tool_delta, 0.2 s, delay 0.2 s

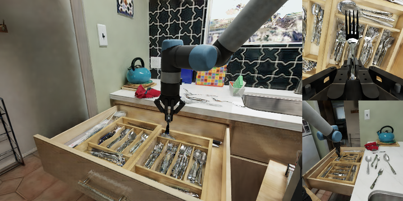R 73 270 558, -1 100 1, 98 1 -19, 6. Camera 301, 0 33 94, 100 1 0

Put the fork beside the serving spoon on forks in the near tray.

R503502651499499512494
